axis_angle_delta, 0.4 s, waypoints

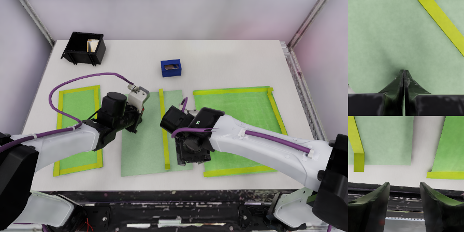R 166 -53 73, 14 2 -99, 11 -99 0, 45. L 339 131 23, 61 -42 -67, -56 -83 0, 0. Camera 3 8 709, 45 -1 -89, -1 -100 1

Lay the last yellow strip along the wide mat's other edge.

right position: -0.1 5.8 -0.5; rotation: -0.30 0.94 -0.15 4.6; gripper: 4.6
left position: -1.1 0.6 -1.5; rotation: 0.51 0.86 0.00 4.0
